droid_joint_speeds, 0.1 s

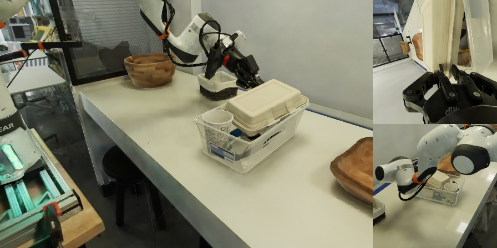R joints 4 54 -15 -76 -56 113 45, 695 -293 151, -11 -87 -47, 27 43 -86, 28. Camera 19 -694 407, 58 67 -46, 74 -67 -5

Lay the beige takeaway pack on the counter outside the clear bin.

[0.00, -0.01, -0.01, -0.02, 0.00, 0.02, 0.01, 0.69]
